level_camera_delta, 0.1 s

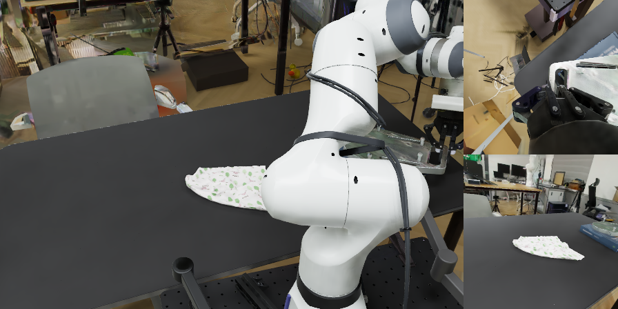R 580 814 1041, -5 93 -37, -93 9 36, 15. Camera 896, 0 61 79, 100 0 0

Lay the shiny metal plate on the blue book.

R481522517507503509485
